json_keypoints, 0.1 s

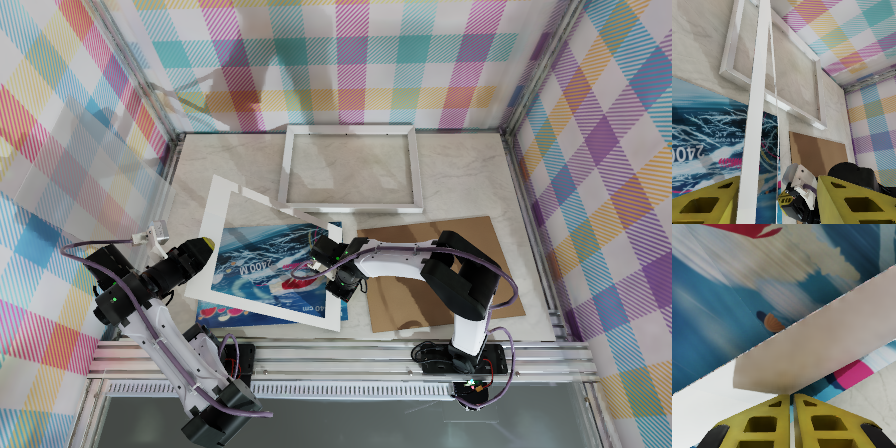R 184 -13 16, 11 13 -99, 85 -53 2, 0. L 182 275 266, 78 -47 -41, 0 -65 76, 36. Camera -167 -23 960, 50 3 -86, 0 -100 -3
{"right": {"points": [171.8, -29.0, 133.9, 175.9, -7.8, 15.4, 192.9, -18.4, 15.8]}, "left": {"points": [88.0, 332.1, 315.2, 181.7, 257.3, 287.3, 181.7, 293.7, 245.2]}}

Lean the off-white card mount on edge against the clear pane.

{"right": {"points": [173.8, -29.2, 137.2, 177.1, -4.7, 19.4, 194.0, -15.3, 19.3]}, "left": {"points": [88.2, 334.4, 322.4, 183.3, 261.3, 294.9, 185.0, 298.8, 255.2]}}
